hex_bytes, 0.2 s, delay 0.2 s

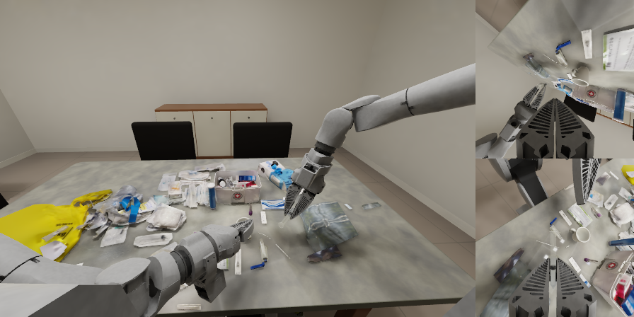R 183 451 453, -30 95 -9, -77 -19 61, 15. L 39 412 373, 60 34 72, -79 38 48, 0. Base. Camera 574, 0 46 89, 100 0 0

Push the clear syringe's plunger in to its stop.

8908DA80A7D2834845FFF800800800800800800FFF800800800
